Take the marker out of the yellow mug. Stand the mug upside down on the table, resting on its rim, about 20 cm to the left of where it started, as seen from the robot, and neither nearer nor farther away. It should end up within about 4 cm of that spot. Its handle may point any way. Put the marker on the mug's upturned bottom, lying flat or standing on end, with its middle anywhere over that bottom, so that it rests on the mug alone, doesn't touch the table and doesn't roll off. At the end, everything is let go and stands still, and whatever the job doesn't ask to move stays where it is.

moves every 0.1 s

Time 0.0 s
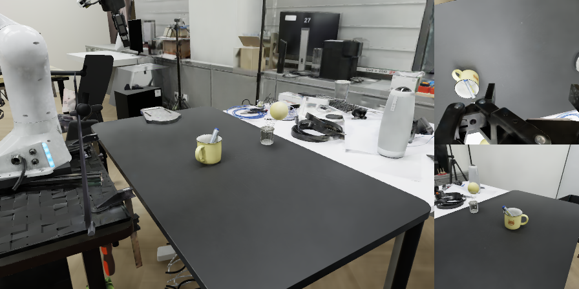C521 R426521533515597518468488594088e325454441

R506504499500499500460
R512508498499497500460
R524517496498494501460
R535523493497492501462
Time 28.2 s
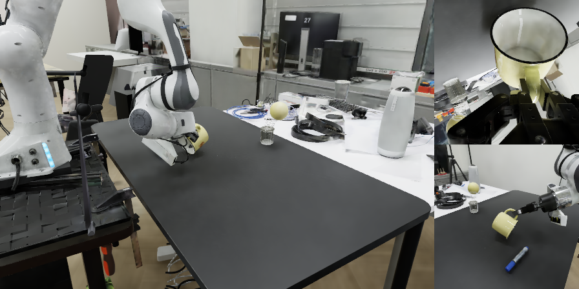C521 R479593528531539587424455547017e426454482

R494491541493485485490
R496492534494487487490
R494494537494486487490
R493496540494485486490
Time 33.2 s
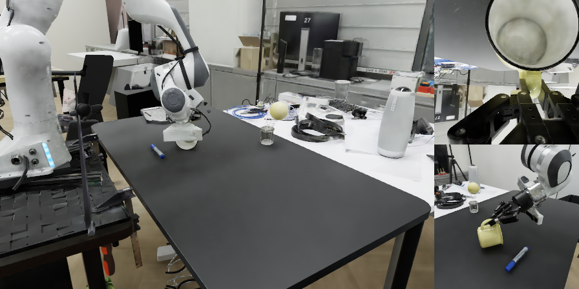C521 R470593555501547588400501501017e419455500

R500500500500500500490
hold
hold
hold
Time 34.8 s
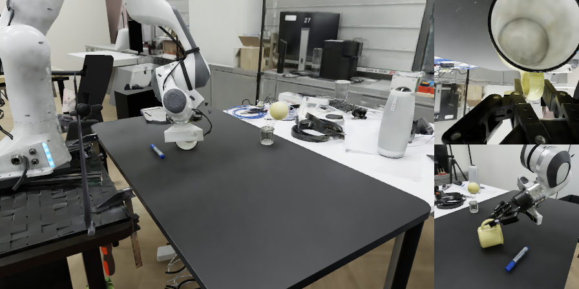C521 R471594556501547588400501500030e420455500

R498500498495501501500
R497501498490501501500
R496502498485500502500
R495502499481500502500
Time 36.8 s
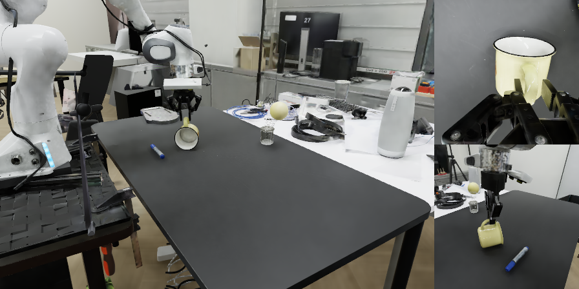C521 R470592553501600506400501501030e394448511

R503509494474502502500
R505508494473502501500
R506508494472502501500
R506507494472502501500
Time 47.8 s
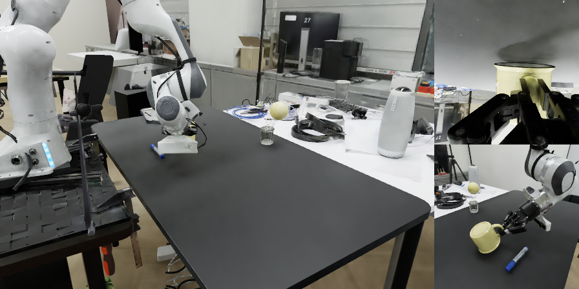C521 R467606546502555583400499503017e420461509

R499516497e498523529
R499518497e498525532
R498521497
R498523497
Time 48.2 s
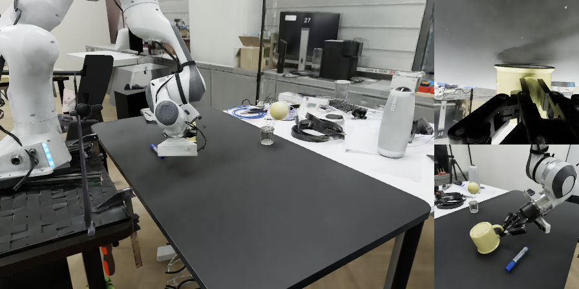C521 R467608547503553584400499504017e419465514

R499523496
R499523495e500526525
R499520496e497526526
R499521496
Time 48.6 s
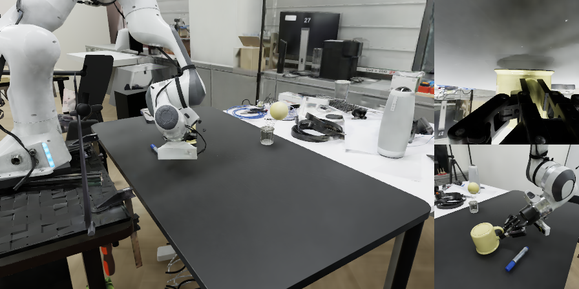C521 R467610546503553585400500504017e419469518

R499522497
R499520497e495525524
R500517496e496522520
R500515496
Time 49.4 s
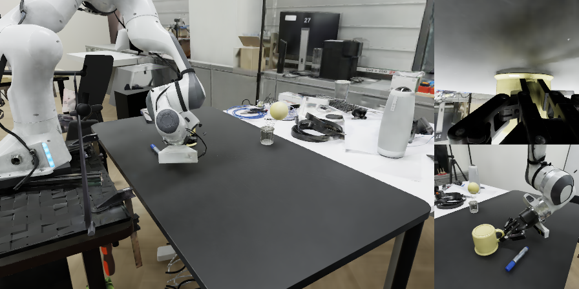C521 R467614546503554584400500503017e417475524

R499507497
R500504498
R500502499
hold
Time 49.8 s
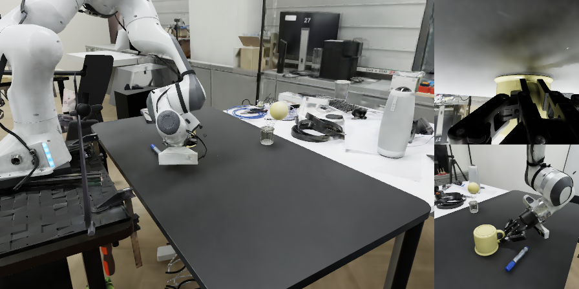C521 R467616546502555584400499503017e417476525

hold
hold
R499500500500500500534
R500500500500500500534
R500500500500500500533
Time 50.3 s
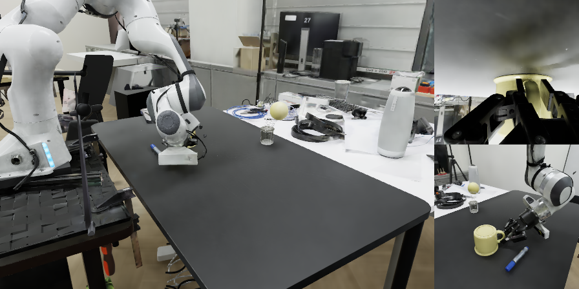C521 R467616545502555583400499503030e417476525

R500499500500500499524
R500498501501500499515
R500498501501500499507
R500498501
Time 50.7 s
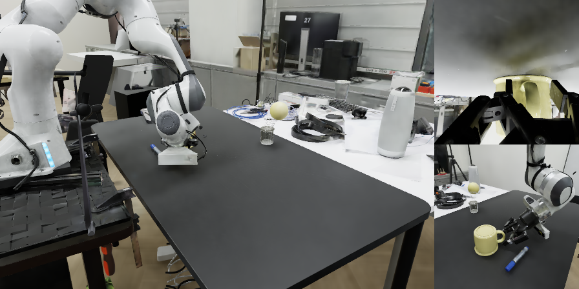C521 R467616545502555583400499503050e417476525

R500498501
R500498501
R500498501
R500498501
R500498501
hold
R500494496498500500500
R499489492496500500500
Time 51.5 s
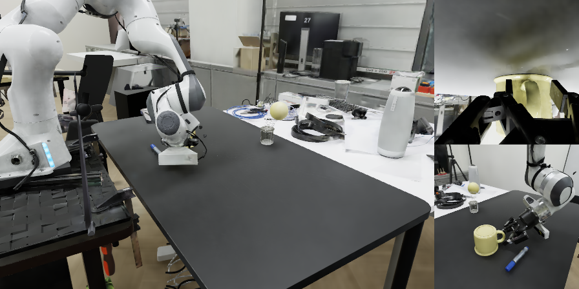C521 R467616546502555584400499503050e417476525

R499477482490500500500
R496466474484499500500e458460499
R491453474479497500500e443446494
R486446479477495500500
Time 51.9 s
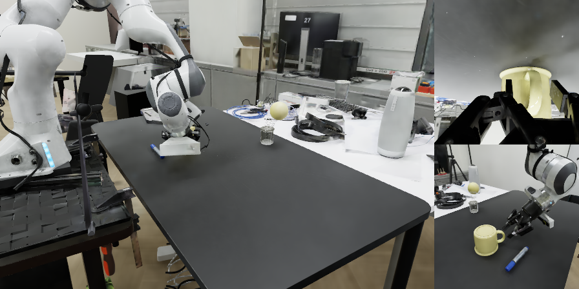C521 R469610539502564577400502501050e411470526

R478446488477492499500
R473449493478491498500
R468456495478490497500
R465462496479490497500
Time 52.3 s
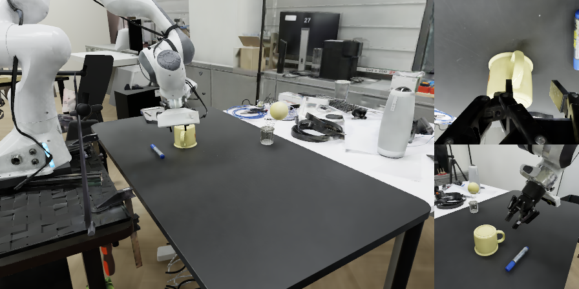C521 R464595536497583556401506487050e389454520

R462471498479490497500
R462479500479490496500
R463489500479489496500
R465497500479489496500e465488483
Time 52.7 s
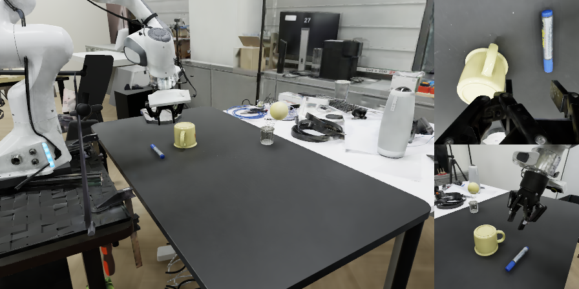C521 R452590537495593536404505473050e375446512

R471508499478489495500e468501501
R478514499479490494500
R489512497483493494500
R497514495485495494500
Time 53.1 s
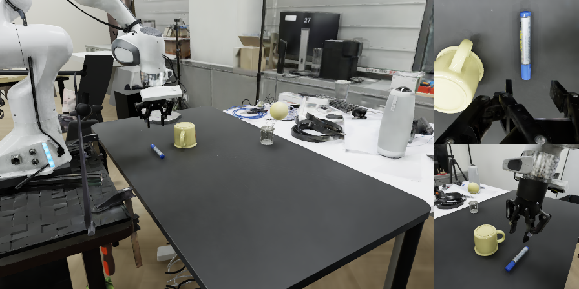C521 R443594538494598519408502461050e367447514

R503515494486496494500
R506514495488496495500
R508512498489497495500
R511509500491498495500
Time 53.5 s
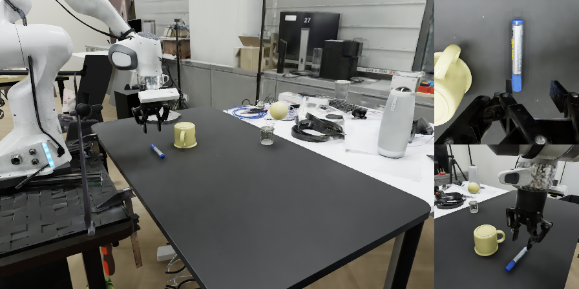C521 R440599537495599510410500456050e363451519

R512505501493499495500
R513505501494499495500
R513505502494499496500
R512506502494499496500
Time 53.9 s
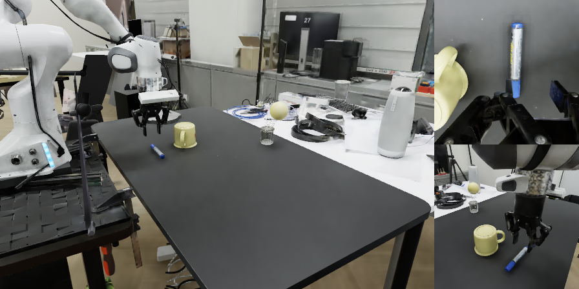C521 R440602536497600504412499453050e361454522

R512505503494500496500e501509510
R512503503496500496500e502506507
R513500503497501496500
R513498503498501497500
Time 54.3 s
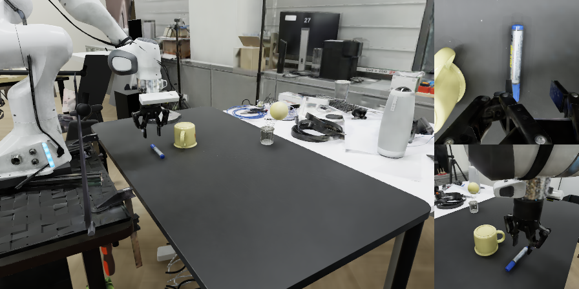C521 R439604536497600501412498452050e360456524

R513497503498502497500
R512497504499501497500
R512497504499501497500
R509497503499501497500
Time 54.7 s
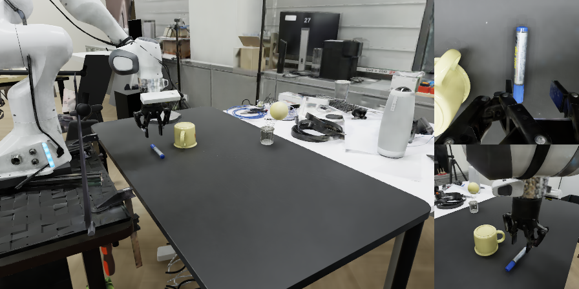C521 R442603537499600501412499453050e361456524

R506498502
R503499501
hold
hold
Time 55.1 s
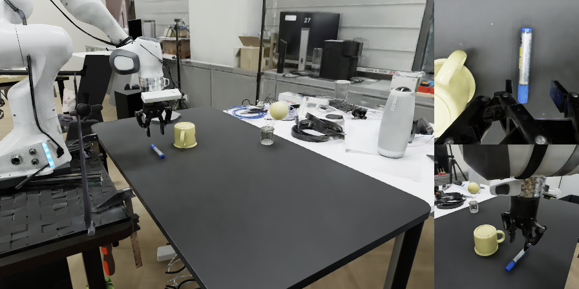C521 R443603537501600500412500453050e361456525

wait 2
R500510499
R500519499
R501528500
R503531500501500500500
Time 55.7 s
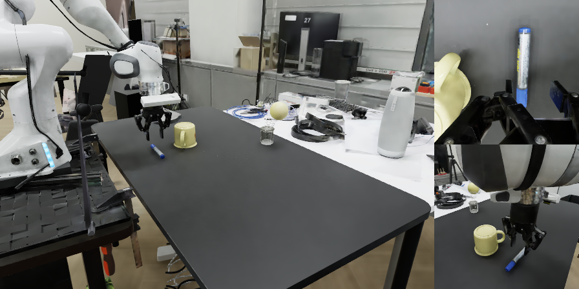C521 R442608537500600499411499454050e363459527

R504529500
R505525500
R505520501
R504515502
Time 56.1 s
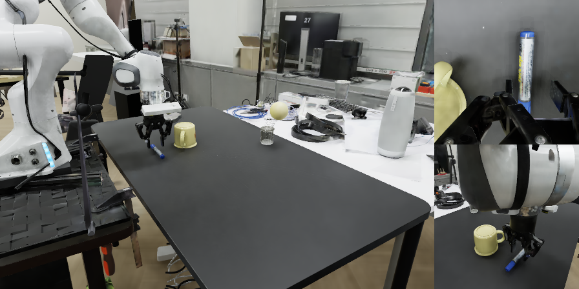C521 R442614536500600499411499455050e365464532

R504512503e507509507
R503511503e507507506
R503510503
R503510502
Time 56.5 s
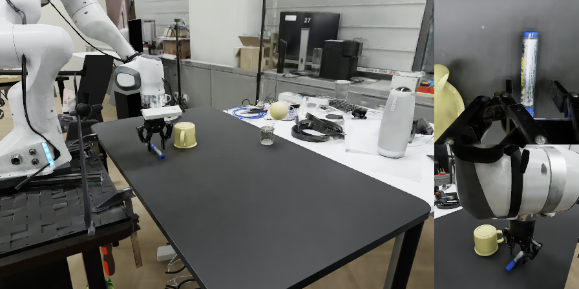C521 R442618536499600498411499455050e366467534

R503510501
R503508501
R503505501
R503503501
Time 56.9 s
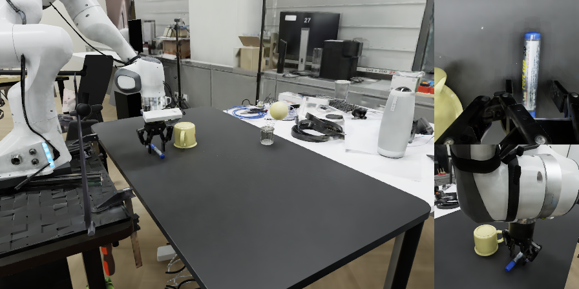C521 R442620536499600498411499455050e367469536

R502501502
R502501502
R502501501
hold
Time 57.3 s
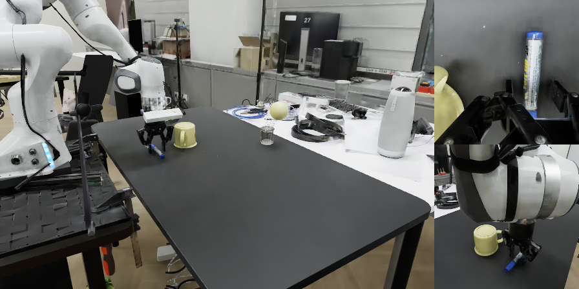C521 R443620537500600499411500454050e367469536

hold
hold
hold
hold
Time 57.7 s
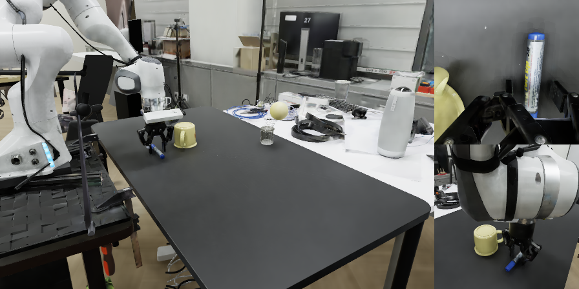C521 R443620537500600500411500454050e367469536

hold
R500499501499501500460
R500499501499501500460
R499499500499501500460
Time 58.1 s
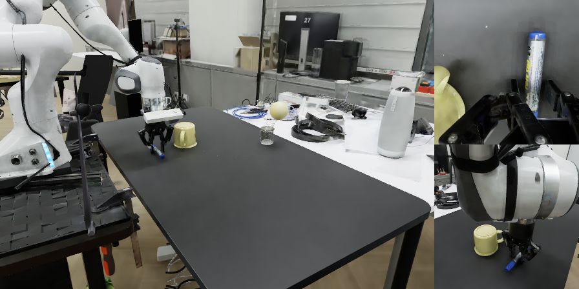C521 R443620537500600500411500453033e367469536

R499500499499501500462
R499500499499501500472
R499500499499501500481
R499500499499501500483
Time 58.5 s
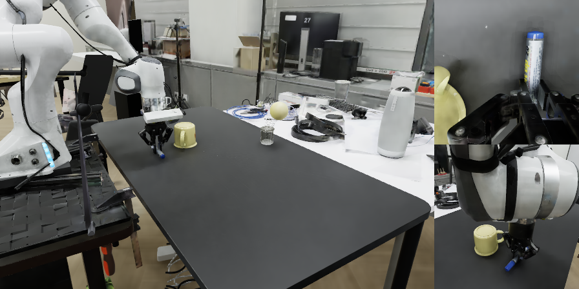C521 R443620537500600500411500454017e367469536

R499500499499500500483
R499500499499500500483
hold
hold
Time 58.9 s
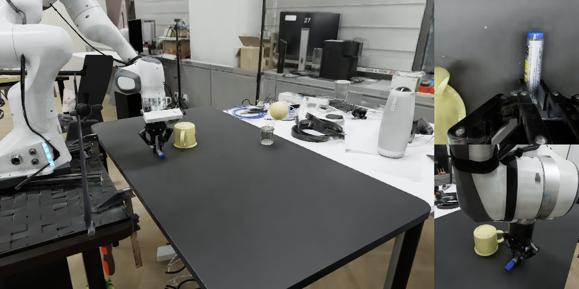C521 R443620537500600500411500455017e367469536

hold
hold
R499495500
R500491500
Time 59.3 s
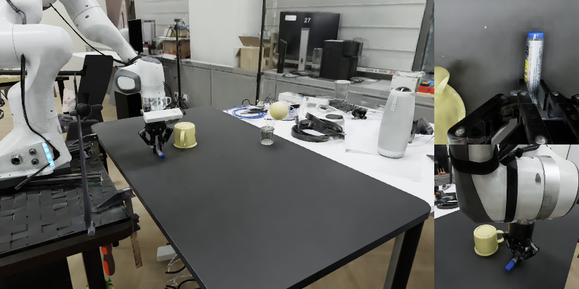C521 R443620537500600499411500454017e367469536

R502477502
R505463504
R507447509
R506436513504501502490
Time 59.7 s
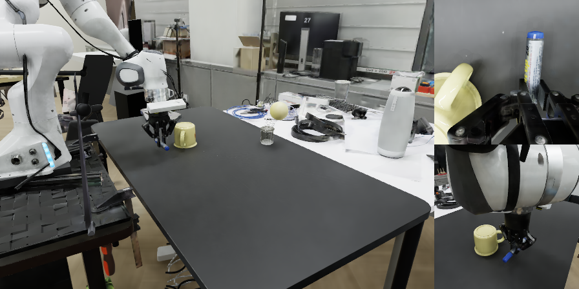C521 R448613537504600495412501453017e364467534

R507437519505501504490e506449455
R508442523506501506490e511455459
R513460526506502507490
R519474530506502507490
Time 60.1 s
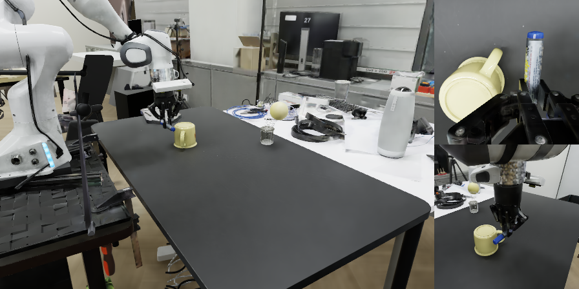C521 R454596545505600497412503453017e364457526

R522485530504501506490
R525494529503501505490
R526500527502501504490e525511512
R525504523501501503490e524513513
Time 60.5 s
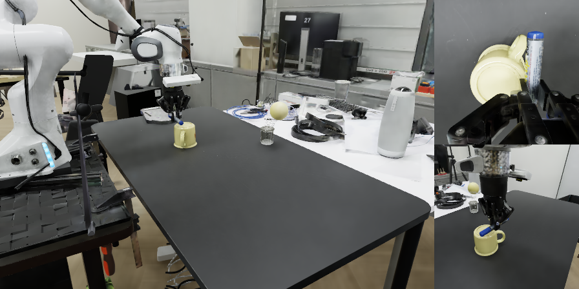C521 R462593553503600500411503454017e369458527

R522505520
R514504514500500503490
R511505511500500503490
R508506509500500503490
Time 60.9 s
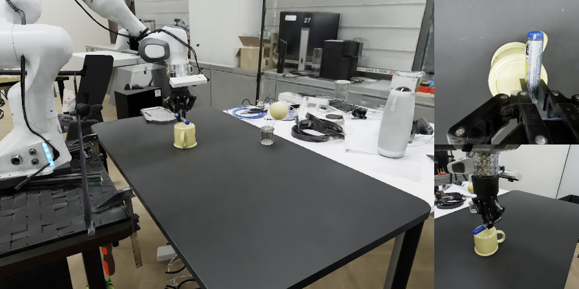C521 R466594557503600500411503454017e373461530

R507507509500500503490
R507507508500500504490
R507507508501500504490
R505505506501501504490
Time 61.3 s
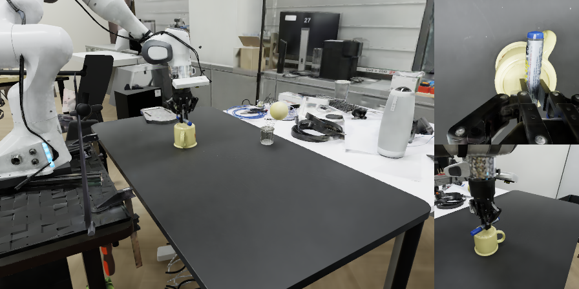C521 R468596559503600498411502454017e374463532

R503506505501501503490
R501507504502501503490
R500507504502500503490
R500505504502501503490
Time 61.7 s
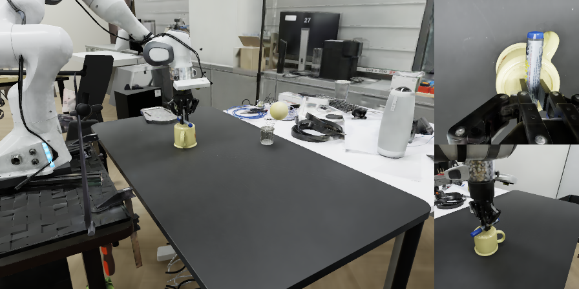C521 R469598559503600498411501454017e375464533

R501503505503501503490
R501501505503501503490
R501501505503501503490
R500501505503501503490
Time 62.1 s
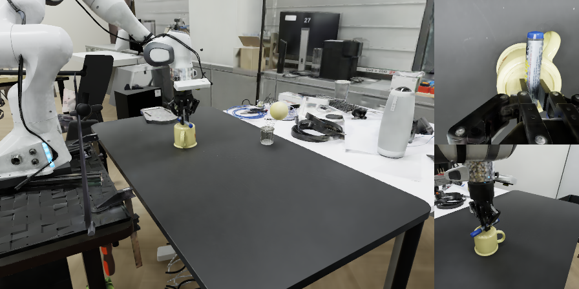C521 R469598559502600498411501454017e376465533

R500501504502500503490
R500500503
hold
hold
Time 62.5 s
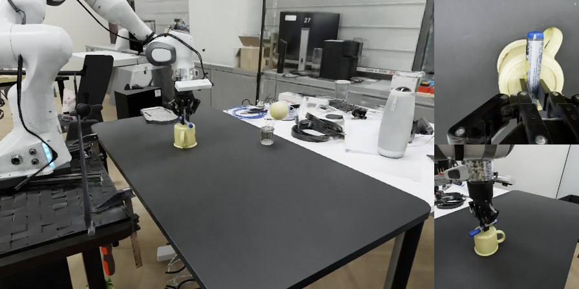C521 R469598560500600499411500455017e377465533

hold
hold
hold
hold
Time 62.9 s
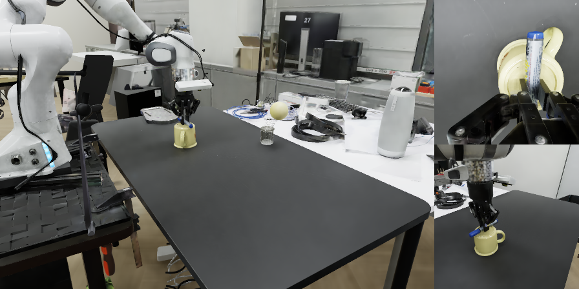C521 R469598560500600499411500454017e377465533

hold
R499500499500500500521
R499500499500500500521
R499500499500500500521
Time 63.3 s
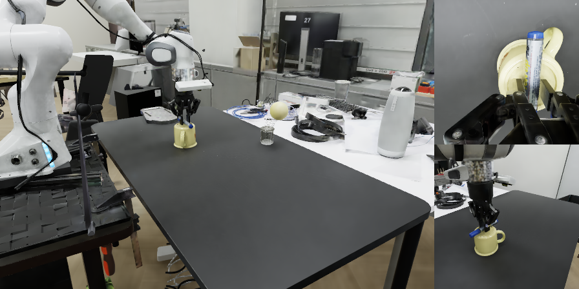C521 R469598560500600499411500454025e377465533

R499500499500500500513
hold
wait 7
R499491499
R499481499
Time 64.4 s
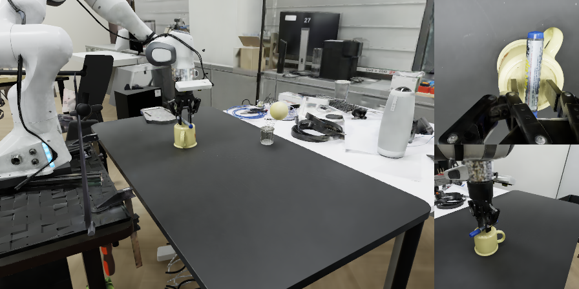C521 R469598560500600499411500454039e377465533

R499462500
R498446499
R495445500
R492451500e496463465
